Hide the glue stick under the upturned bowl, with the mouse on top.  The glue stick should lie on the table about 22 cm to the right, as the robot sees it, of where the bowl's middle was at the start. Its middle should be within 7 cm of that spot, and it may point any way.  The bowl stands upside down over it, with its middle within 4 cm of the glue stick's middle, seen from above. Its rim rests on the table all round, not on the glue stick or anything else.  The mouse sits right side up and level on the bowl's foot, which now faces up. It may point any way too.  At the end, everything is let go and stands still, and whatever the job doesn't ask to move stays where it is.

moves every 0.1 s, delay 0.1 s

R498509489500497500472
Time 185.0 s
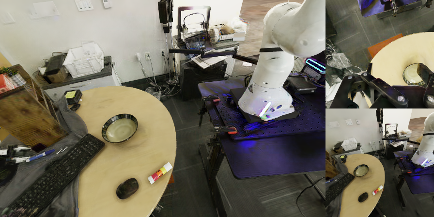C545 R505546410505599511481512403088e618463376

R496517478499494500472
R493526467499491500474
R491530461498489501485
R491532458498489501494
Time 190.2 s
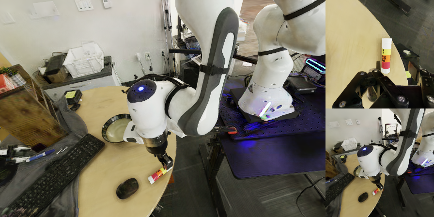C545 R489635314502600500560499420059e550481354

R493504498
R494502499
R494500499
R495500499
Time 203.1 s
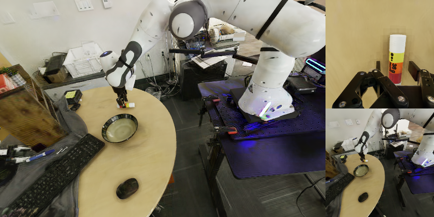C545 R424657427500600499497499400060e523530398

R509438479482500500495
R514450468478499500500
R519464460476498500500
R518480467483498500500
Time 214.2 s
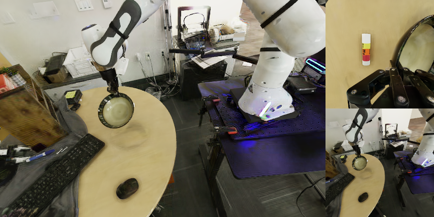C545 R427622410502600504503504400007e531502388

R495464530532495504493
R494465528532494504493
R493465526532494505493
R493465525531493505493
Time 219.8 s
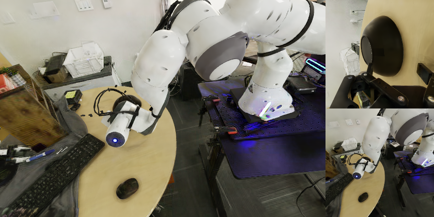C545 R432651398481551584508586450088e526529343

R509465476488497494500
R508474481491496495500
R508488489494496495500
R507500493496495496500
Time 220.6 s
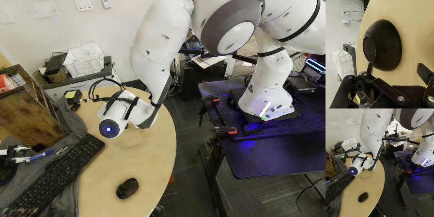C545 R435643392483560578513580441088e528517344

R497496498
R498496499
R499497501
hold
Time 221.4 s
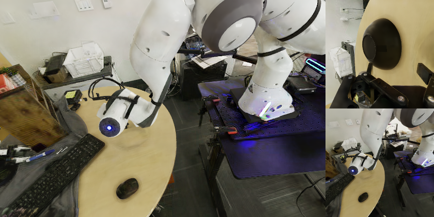C545 R434642392482561577515580441088e529516345

hold
R501501487497499499500
R503501474494498498500
R506499461490497496500
R509497454488497494500
R511496454487497493500
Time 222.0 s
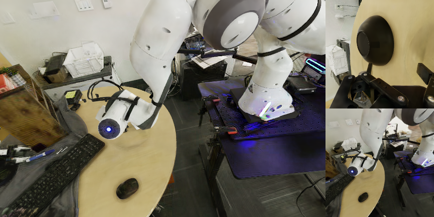C545 R434643382480566572518575437088e530514345

R513496454486497493500
R514497455486497492500
R515499456486497492500
R516499456486497492500
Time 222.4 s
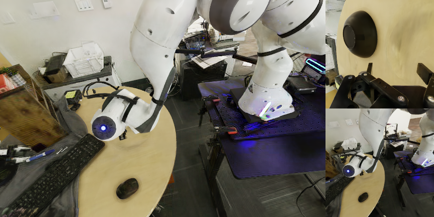C545 R436641367481576562525565428088e531508346

R516500455486497492500
R515501457487497492500
R515501456487497492500
R515502456486497492500
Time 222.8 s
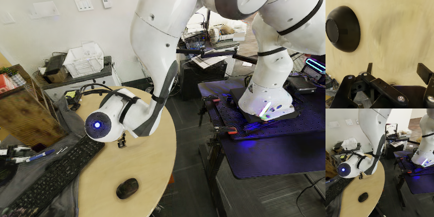C545 R439640353483584551532554422088e533505348

R515502457486497492500
R515502457486497492500
R515502457487497492500
R515503458487497492500
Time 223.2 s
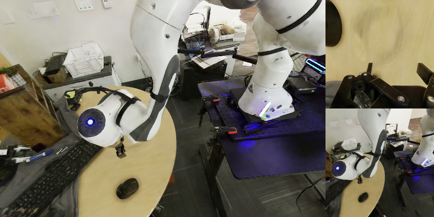C545 R441640338486591538538541417088e533503350

R514503457487497492500
R514504456486497492500
R512504457487497493500
R511505457487497493500
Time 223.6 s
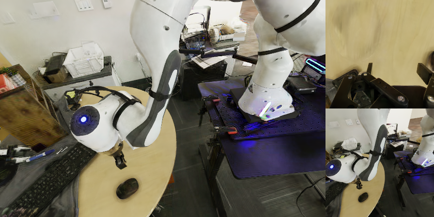C545 R444639326489596527543529414088e533502352

R510505456487497493500
R509506458487497492500
R506507470490498494500
R505509475492499494500
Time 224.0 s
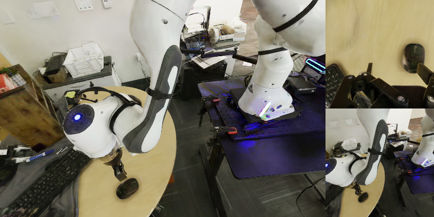C545 R448637311493599513548515414088e533501353

R504512478493499494500
R504513478493499494500
R503514480494499495500
R503515483494500495500
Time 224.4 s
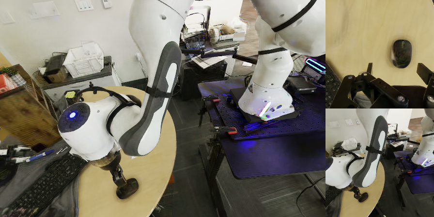C545 R449636305495600507551509414088e532501354

R502516486495500495500
R502516487495500495500
R501516488496500495500
R502516488496501496500
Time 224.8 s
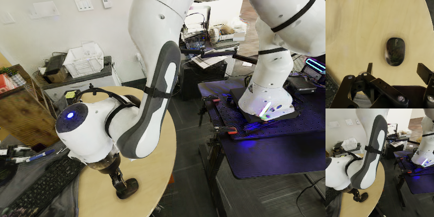C545 R450636302497600504552505415088e532502355

R502516489496501496500
R502516491497501496500
R500516494497501496500
R500516496498501496500
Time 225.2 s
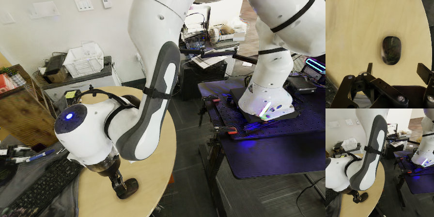C545 R450636300497600502552503415088e532503355

R500516497498501496500
R500516498498501496500
R501515498498501496500
R500514498499501497500
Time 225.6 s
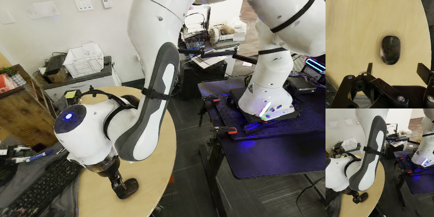C545 R450637299499600501552501415088e531504355

R500510499
R500505500
hold
R500497501
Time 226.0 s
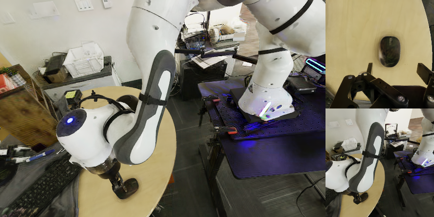C545 R450641299500600499551499414088e530507354

R501496501
R502497501
R503498501
R503498501
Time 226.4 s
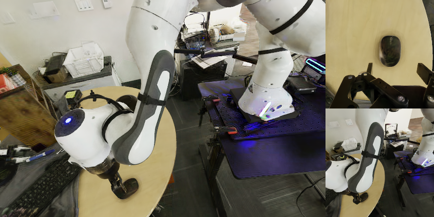C545 R450640299501600500552499414088e530507354

R502498501
R501498502
R501498503
R501498503
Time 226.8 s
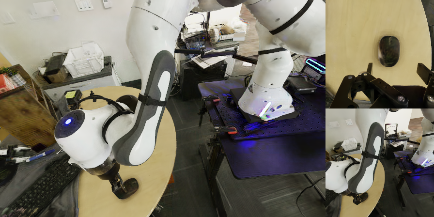C545 R450640298501600500552500414088e530507354

R501498503
R501498502
R502498501
R502499501
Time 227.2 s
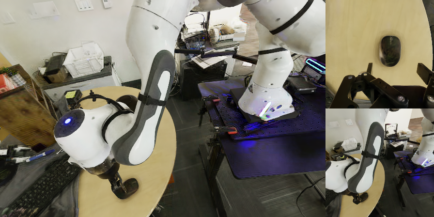C545 R449640299500600500552500414088e530506354

R502500501
R502500501
hold
hold
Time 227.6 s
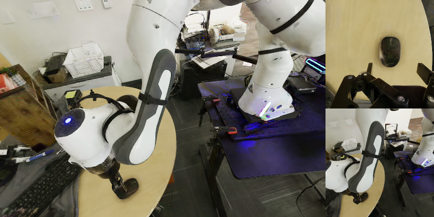C545 R450640299501600501552500414088e530506354

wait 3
R500515499
R501530499
R500534498
R498545495499499501500
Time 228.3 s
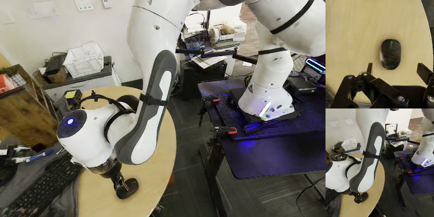C545 R452643300502600502552501414088e530507353

R496551493
R493546493
R490542493499499502500
R488537493499499503500
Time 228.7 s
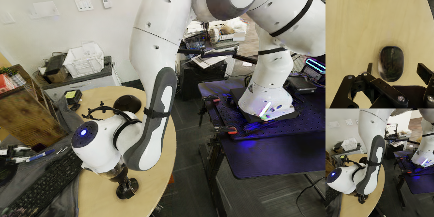C545 R454654300503600502552500415088e528513352

R487530493499498503500
R487525493499498503500
R487519493499498503500
R487515494499498503500
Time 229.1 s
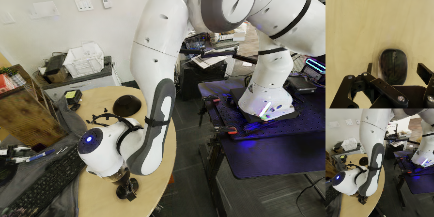C545 R454659300503600501552499414088e526517351

R488512494499498503500
R489511495499498503500
R490511495500498503460
R490511495500498502460
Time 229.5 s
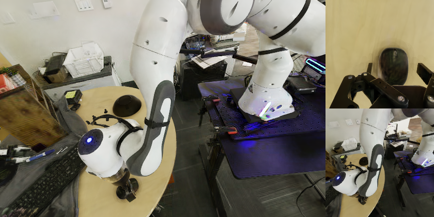C545 R453659300502600501552500415085e526518351

R492510496500499502460
R494508496499499501460
R496505498499500501460
R500500500500500500500
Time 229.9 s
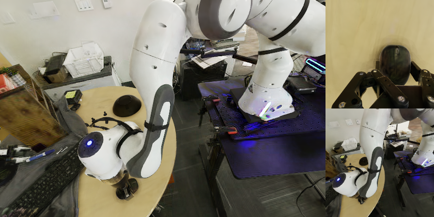C545 R451661299501600501553500415062e525520350

hold
hold
R502500501500500500514
R501490501500500500460
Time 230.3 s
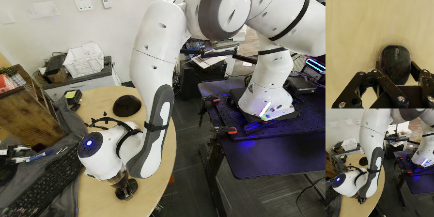C545 R451661299500600501553500415062e525520350

R501480501500500500460
R502463501500500500460
R503446501500500499460
R506450502501500499460
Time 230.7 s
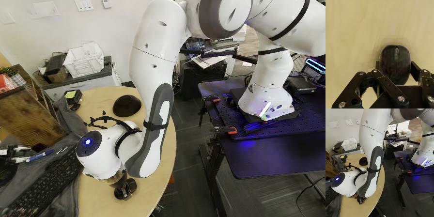C545 R448657298498600500553501415062e526518351

R511461504501500497460
R516475506501500496490
R517485506500501496490
R517490505500501496490
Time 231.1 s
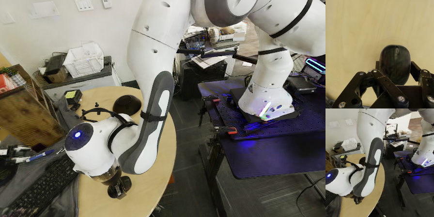C545 R447650298497600501554502416062e528513351

R515489505500501496490
R513489504500501497490
R509489503
R506493502
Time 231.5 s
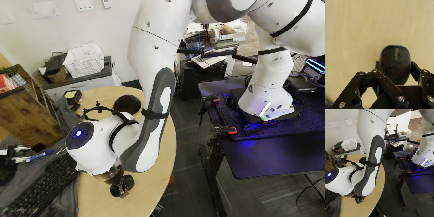C545 R451648299500600501553501415062e528511352

R503497501
hold
R499503499
R498503499
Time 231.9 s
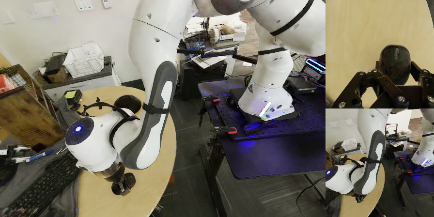C545 R452647299501600502553501415062e529509352

R497503498
R497503498
R497503498
R497503498
R497503498
R497503498
R497503498
R497502498
R497502498
R497501498
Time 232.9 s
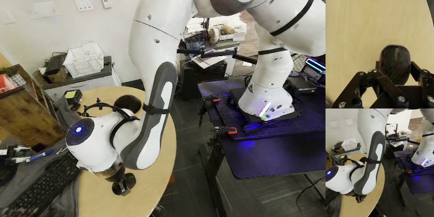C545 R452647299501600501553501415062e529510352

R498501499
hold
hold
hold
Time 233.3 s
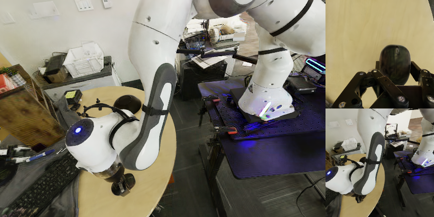C545 R451647299501600501553501415062e528510353

hold
R498495512
R495490525
R493485539
R492481549
R495477554
R502479541
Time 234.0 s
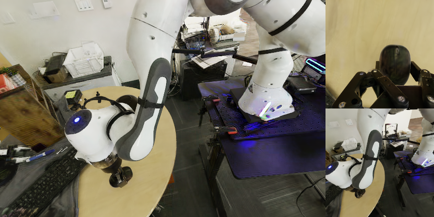C545 R446646310500600501553501415062e528509357

R505479539
R507480538
R506479542
R506482535
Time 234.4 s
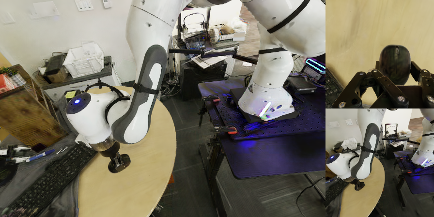C545 R444642321500600501553501415062e528505363

R505483538
R505483540
R504483545
R506485536
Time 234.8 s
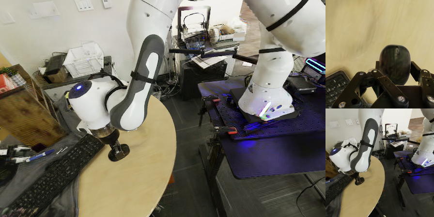C545 R442639332500600501553501415062e529503368

R505486538
R505486539
R504486543
R505487535
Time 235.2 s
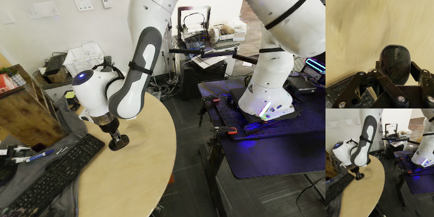C545 R440638344500600501553501415062e530501373

R505488537
R505489539
R504490544
R505490536
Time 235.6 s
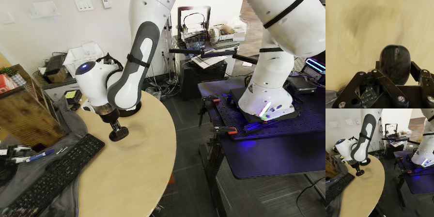C545 R438637355500600501553501415062e530500378

R504491538
R503492540
R501492545
R502492536
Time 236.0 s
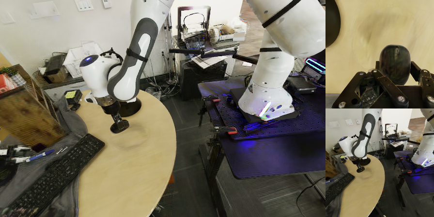C545 R437636366500600501553501415062e531500383

R500492539
R499493540
R497494545
R499495536
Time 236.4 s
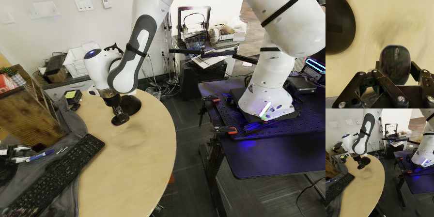C545 R435635377499600501553501415062e531500387

R498497538
R497499540
R495501545
R497502536
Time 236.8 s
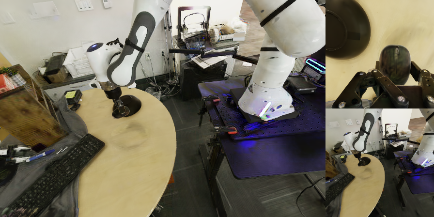C545 R434635389499600501553502415062e532501391

R496502538
R495502539499500498490
R494502544
R495501535
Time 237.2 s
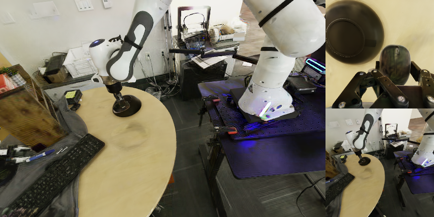C545 R432635400499600501553501416062e532504396

R495502538
R495502539
R494502541
R495502535
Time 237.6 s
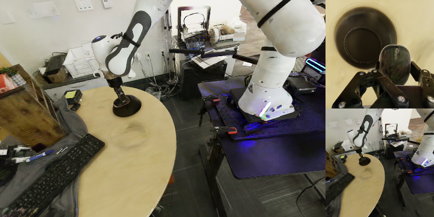C545 R430635410499600500554501416062e531506399

R495502532
R496502527
R496502524
R497501522
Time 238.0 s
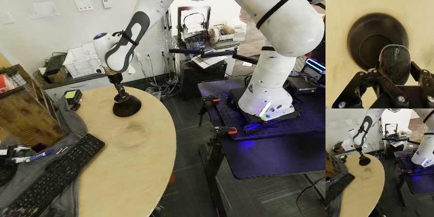C545 R428636420499600500554501416062e531510403

R498501519
R499501517
R500501515
R501501514
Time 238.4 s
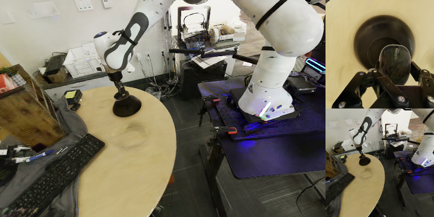C545 R427636424499600500554501416062e530512404

R501500513
R501500513
R502500511
R502500508
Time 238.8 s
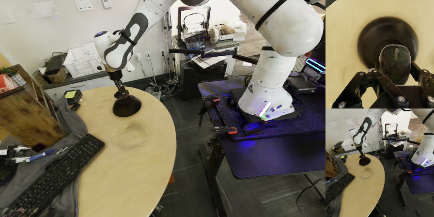C545 R426636427499600500554501416062e530514405

R503500505
R503500504
R504500504
R504499504
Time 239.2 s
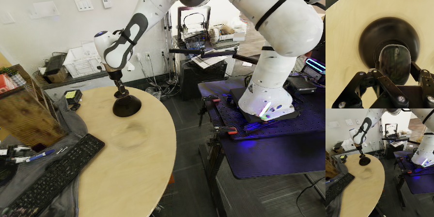C545 R426636427499600500554500416062e530514406

R503499503
R502500502
hold
hold
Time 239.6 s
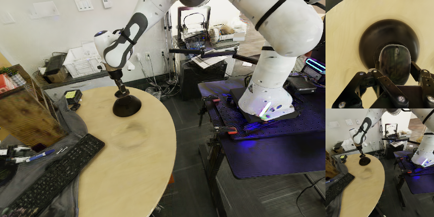C545 R427636428500600500553500415062e530514406

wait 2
R499510500
R498520501
R498525501
R497527501
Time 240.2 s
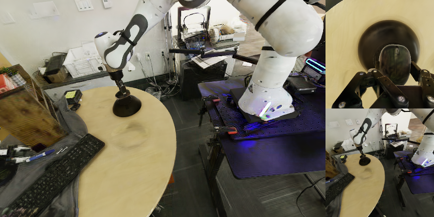C545 R428638428501600500553499415062e530516406

R495522501
R493517501
R492509501
R493504502
